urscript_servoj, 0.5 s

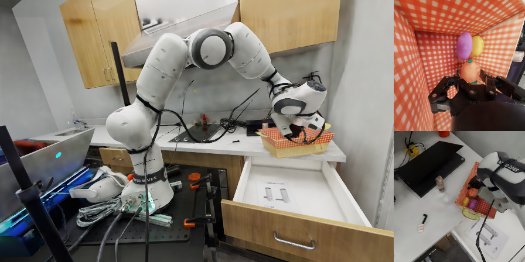R joints -3 39 22 -99 28 138 -13, 634 284 228, -5 54 -84, -8 84 54, 63. Camera 268 -541 573, -11 96 -27, 99 8 -13
servoj([-0.0589, 0.6892, 0.3876, -1.7342, 0.4884, 2.4160, -0.2220])
rq_move(72)

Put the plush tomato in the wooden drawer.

servoj([-0.0585, 0.6854, 0.3851, -1.7383, 0.4836, 2.4160, -0.2220])
